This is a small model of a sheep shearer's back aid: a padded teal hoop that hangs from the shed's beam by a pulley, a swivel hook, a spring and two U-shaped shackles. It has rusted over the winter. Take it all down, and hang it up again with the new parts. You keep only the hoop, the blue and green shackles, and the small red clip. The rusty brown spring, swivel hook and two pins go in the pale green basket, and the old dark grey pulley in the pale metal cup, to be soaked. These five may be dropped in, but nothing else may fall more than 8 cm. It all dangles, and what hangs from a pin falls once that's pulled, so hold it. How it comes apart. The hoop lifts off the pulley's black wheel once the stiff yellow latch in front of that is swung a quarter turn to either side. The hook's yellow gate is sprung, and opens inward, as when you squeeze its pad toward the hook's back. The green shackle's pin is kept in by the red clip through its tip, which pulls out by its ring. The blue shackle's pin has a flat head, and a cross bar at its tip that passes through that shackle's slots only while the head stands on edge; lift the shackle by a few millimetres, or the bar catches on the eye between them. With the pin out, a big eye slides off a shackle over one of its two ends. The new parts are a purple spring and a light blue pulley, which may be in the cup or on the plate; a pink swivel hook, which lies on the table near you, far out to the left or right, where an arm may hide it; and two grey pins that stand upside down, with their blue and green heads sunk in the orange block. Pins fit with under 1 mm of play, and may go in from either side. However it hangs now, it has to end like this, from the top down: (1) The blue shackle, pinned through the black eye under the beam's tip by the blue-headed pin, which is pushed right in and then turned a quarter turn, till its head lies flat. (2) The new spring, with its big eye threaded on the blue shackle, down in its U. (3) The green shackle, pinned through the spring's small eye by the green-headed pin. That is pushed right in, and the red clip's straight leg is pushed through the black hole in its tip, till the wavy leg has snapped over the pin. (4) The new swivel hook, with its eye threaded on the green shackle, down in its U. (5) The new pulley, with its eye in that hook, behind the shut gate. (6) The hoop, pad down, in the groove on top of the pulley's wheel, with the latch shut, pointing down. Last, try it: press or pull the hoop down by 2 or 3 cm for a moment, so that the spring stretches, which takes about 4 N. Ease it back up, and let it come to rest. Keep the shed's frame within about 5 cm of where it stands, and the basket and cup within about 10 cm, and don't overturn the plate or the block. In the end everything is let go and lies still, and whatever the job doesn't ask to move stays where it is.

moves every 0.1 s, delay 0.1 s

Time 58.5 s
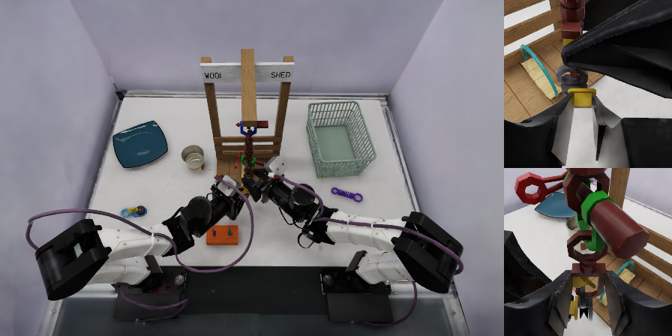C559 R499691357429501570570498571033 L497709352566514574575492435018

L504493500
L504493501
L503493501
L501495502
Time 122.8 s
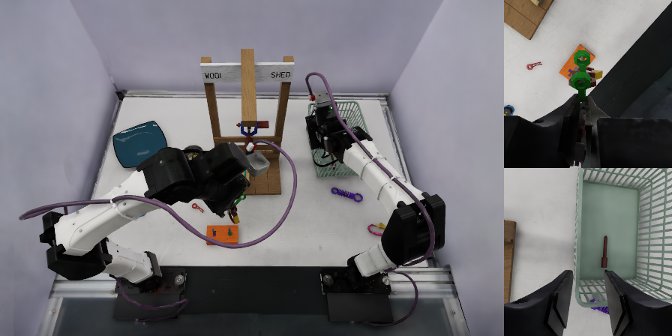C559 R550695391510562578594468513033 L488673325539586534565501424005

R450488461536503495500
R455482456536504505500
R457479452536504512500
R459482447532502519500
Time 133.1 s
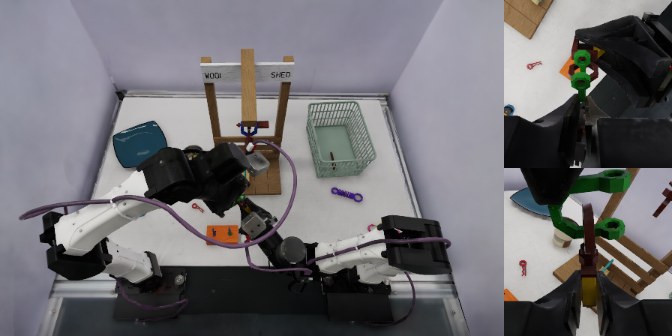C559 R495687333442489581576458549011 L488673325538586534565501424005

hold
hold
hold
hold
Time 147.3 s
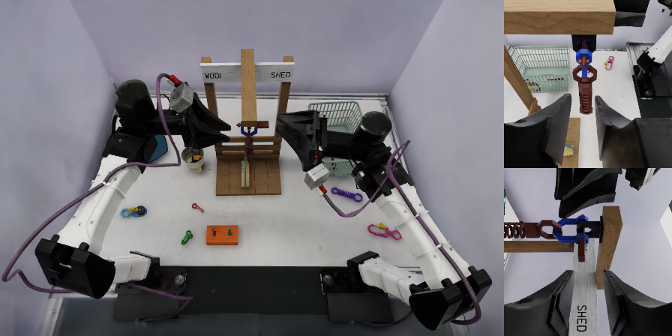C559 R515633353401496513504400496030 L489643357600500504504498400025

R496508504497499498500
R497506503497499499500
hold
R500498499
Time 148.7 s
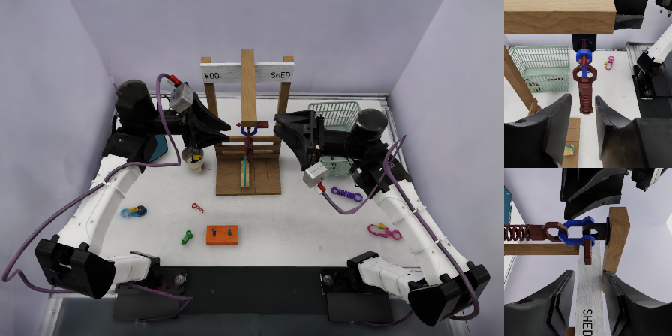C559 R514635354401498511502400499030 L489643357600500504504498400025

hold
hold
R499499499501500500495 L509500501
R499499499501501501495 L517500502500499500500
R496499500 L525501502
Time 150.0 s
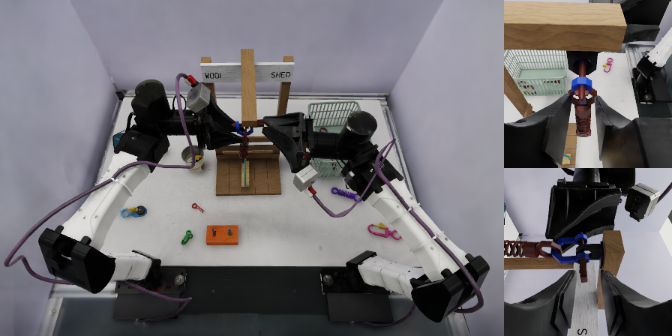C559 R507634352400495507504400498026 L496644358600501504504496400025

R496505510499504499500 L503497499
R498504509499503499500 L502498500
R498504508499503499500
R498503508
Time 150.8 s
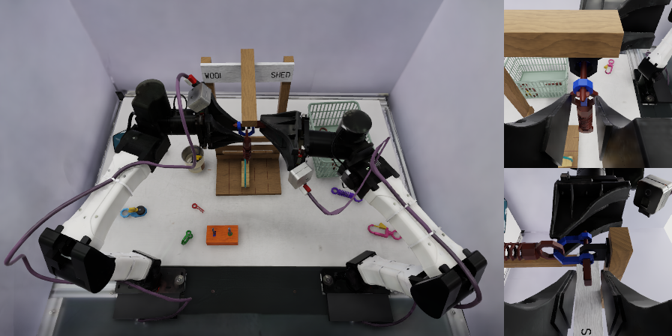C559 R506635354401496510504400499026 L497643357600500504504497400025

hold
hold
hold
hold
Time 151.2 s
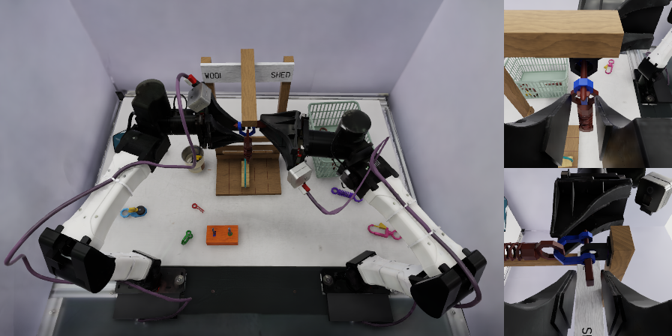C559 R506635354401496511504400499026 L497643357600500504504498400025

hold
hold
hold
hold
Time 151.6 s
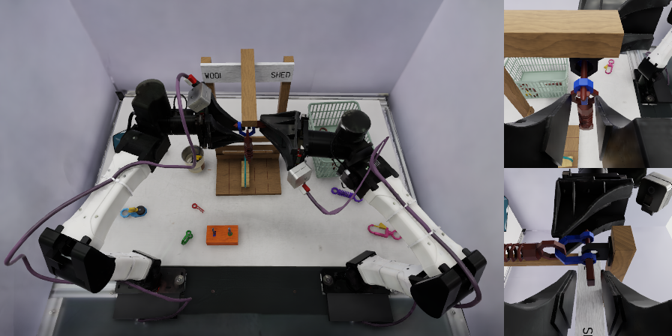C559 R506635354401497511503400499026 L497643357600500504504497400025

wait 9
R500499499500500500474 L500500500500500500474
R500500500500500500474 L500501500500500500474
R500499500500500500484 L500501500500500500484
R500499500500500500493 L500501500500500500495
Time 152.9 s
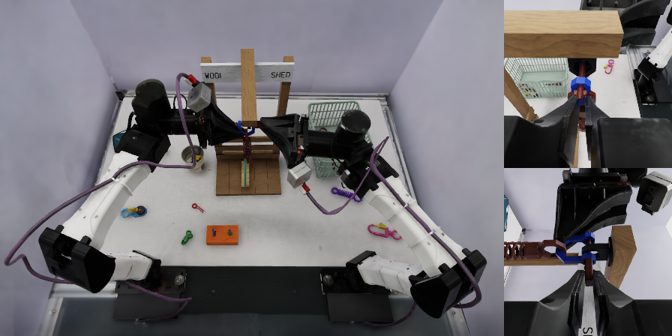C559 R506635354401497511503400499007 L497643357600500504504497400006

R500499500500500500493 L500501500500500500495
R500499500501500501493 L500501500500500500495
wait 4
R500500500
R500500500500500500493
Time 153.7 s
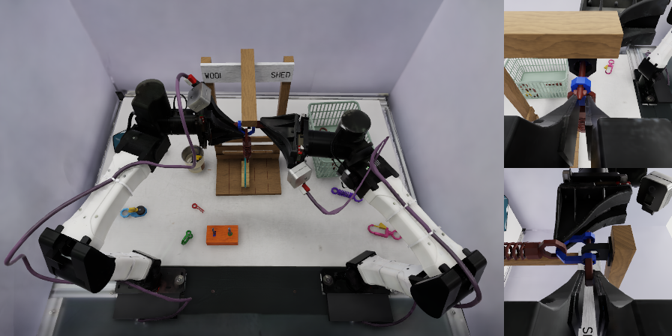C559 R506635354401497511503400499007 L497643357600500504504498400006

R500501500498500500493 L500500500
R500502500495500499493
R500502499488500499493 L500499500
R500502499480499498493 L500498499
R500502499469499498493 L500497499
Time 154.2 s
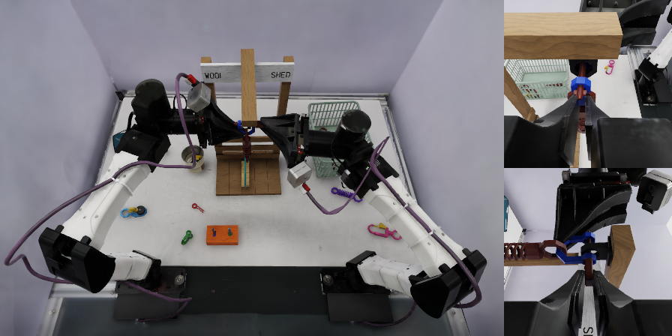C559 R506635354401497511504400504007 L497643357600499503503498400006

R500501498461499497493 L500496499
R499501497455498497493 L500497499
R499503496451498497493
R500505496449498496493
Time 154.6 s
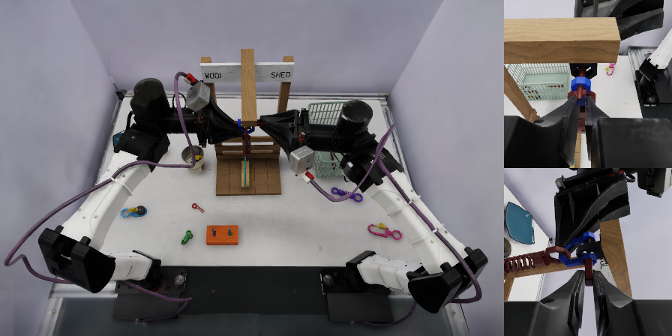C559 R506633355401502511503407537007 L497642358600499504504499400006

R500505495448498496493
R501504494448497496493 L501501499
R501504493448497497493 L501502499
R501505493448497497493 L501503499
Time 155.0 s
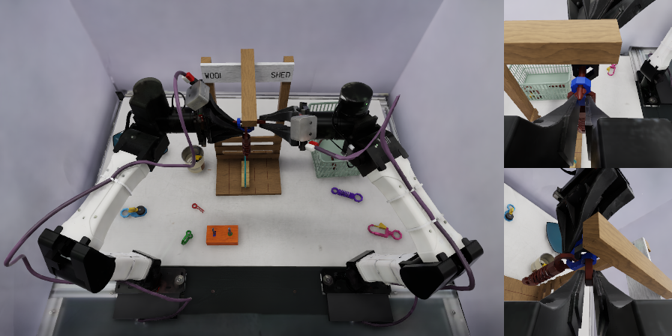C559 R506631356401507509501428569007 L497641358600499505505499400006

R501504493448498497493 L501503499
R501503494452498497493 L501502499
R501502494455498497493
R501501494462498498493
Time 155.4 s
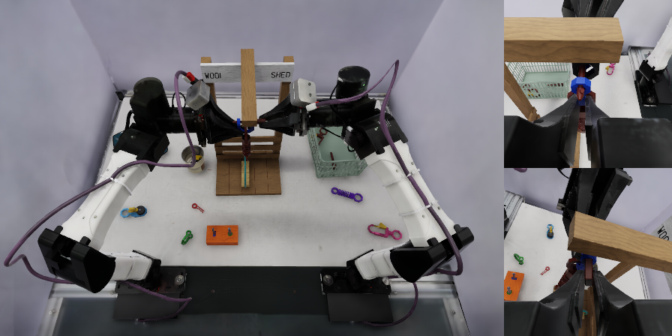C559 R506631358401512504500468595007 L497642358600500505505498400006

R501501495468498498493
R501500495476498499493
R501499495481498499493
R501499494487498499493
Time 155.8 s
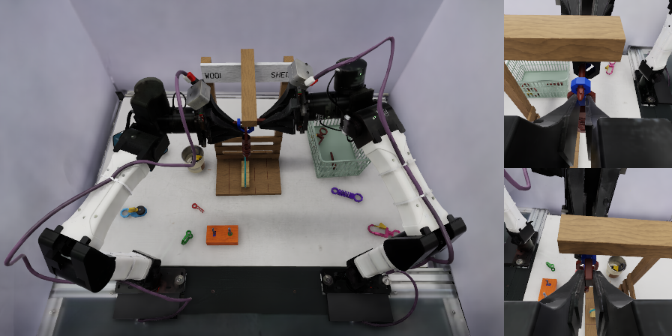C559 R506632358401514501500490599007 L497642358600500505505497400006

R501499494491498499493
R501499494494498500493
R500499494495497500493
R500499495496497500493
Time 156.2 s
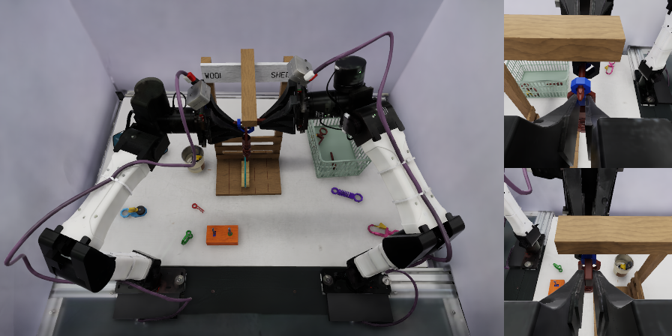C559 R506632358401514501500496600007 L497642358600500505505497400006

R500499495497497500493
R500499495498497500493
R500499495
R500499496
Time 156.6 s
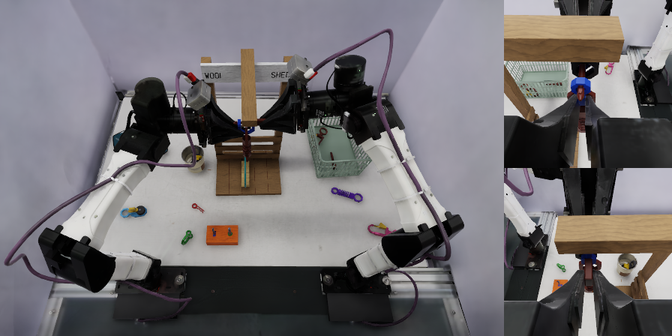C559 R506632358401514500500499600008 L497642358600500504504497400006

R500499497
R500499497
R500499497
R500499498
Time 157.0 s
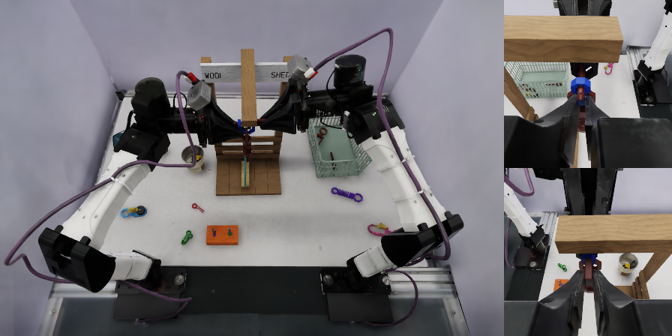C559 R506632358401514499499499600008 L497642357600500504504497400006

R500499498
R501499498
R500499498
R500499498
R500499498
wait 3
R502500499
R504500498
R507500498
R509501497
R513501497
R516501498 L499500502
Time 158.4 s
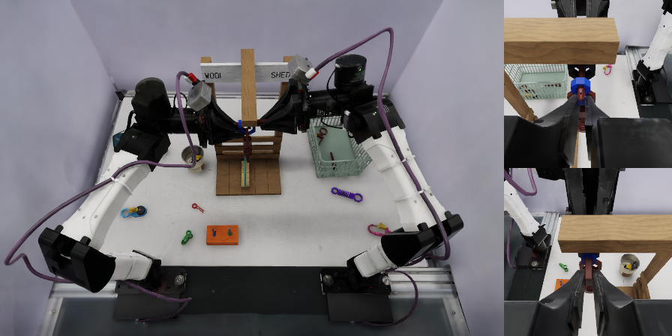C559 R507632358401514497497499600007 L498642357600500503503498400006

R519501498 L498500502
R521501499 L497500502
R523501500 L496499502
R523501499 L496499502
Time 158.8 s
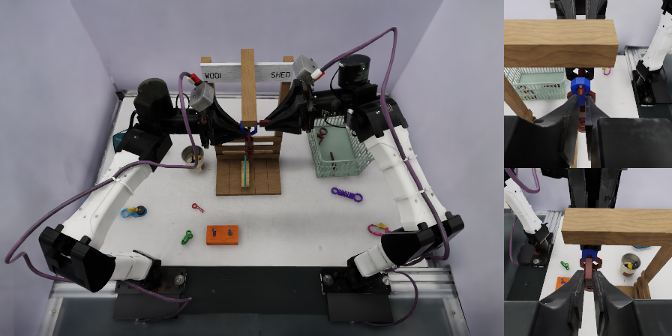C559 R510632358401513496495499600007 L498642357600500503503497400006

R521501498 L497499501
R518501497
R517501497
R518501498500503498493
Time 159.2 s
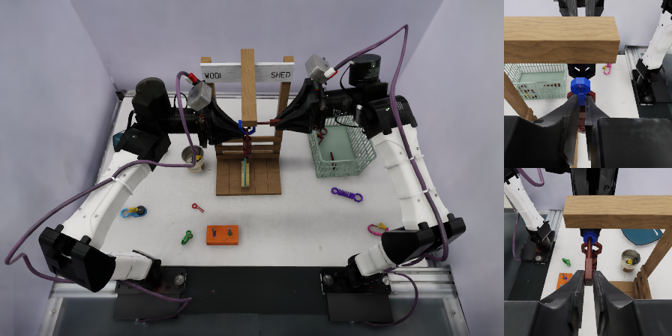C559 R515632358401513496496500600007 L497642357600500502502497400006

R517501498500503498493
R515501499
R512503501
R510506505
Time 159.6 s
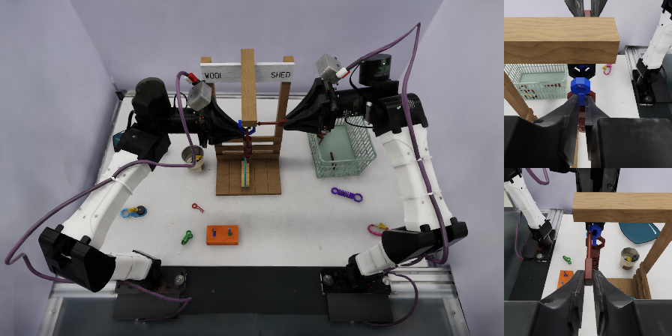C559 R519629355401511495495498600007 L497642357600500503503497400006

R509510510498504497493
R508513512498505497493
R506514512498505497493 L500500498
R505513511498505496493
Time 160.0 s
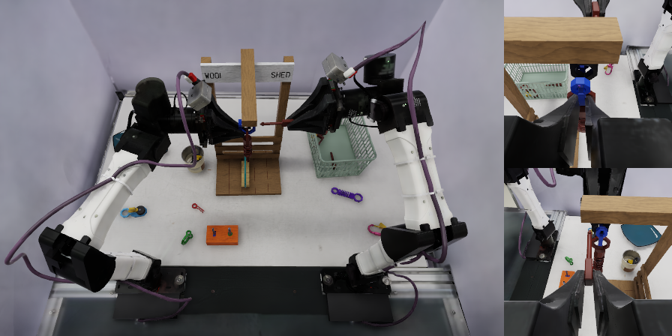C559 R521628355401510494494497600007 L497642357600500504504497400006

R504513511498505496493
R503513511498505496493
R503512512498506496493
R503512512498505496493
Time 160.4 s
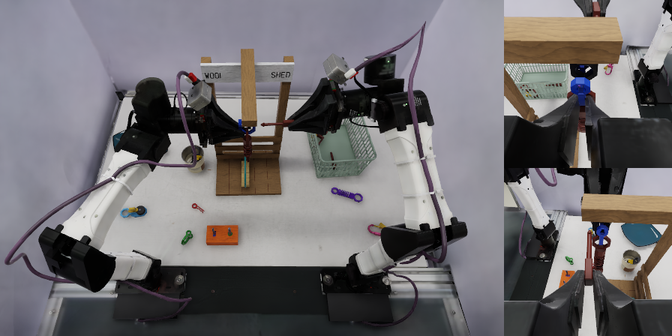C559 R521629355401511494494497600007 L497642357600500504504497400006

R502512511498505496493
R501511509498504497493
R501507506499503498493
R501503502
